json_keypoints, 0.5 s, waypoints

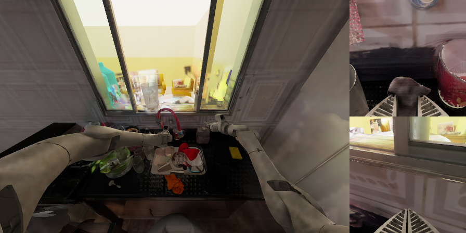R 766 -251 210, 84 34 -43, 38 -93 0, 0. L 746 96 68, 75 -2 -66, -4 -100 -2, 26. Base. Camera 59 26 743, 84 0 -55, 0 -100 0
{"right": {"points": [665.1, -292.2, 261.1, 761.8, -242.0, 209.8, 769.4, -260.5, 209.8]}, "left": {"points": [655.9, 98.3, 147.7, 744.7, 73.0, 67.7, 746.7, 118.5, 68.5]}, "base": [0.0, 0.0, 0.000]}

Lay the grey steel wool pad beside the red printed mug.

{"right": {"points": [664.6, -292.1, 260.9, 761.7, -242.0, 210.4, 769.2, -260.5, 210.5]}, "left": {"points": [667.4, 97.4, 143.3, 758.3, 76.4, 64.8, 758.3, 119.5, 65.1]}, "base": [0.0, 0.1, -0.001]}
